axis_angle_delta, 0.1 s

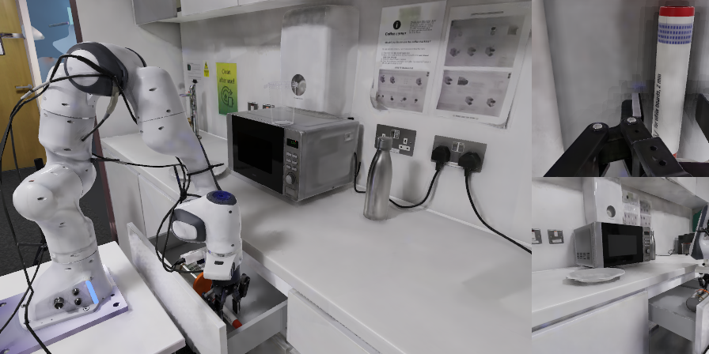R 286 -309 -172, 0 -1 -100, 100 0 0, 45. Camera -81 -937 483, 58 74 -35, 78 -62 0

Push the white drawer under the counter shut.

position: -0.2 -0.2 5.1; rotation: 0.41 -0.26 0.87 4.0; gripper: 4.5
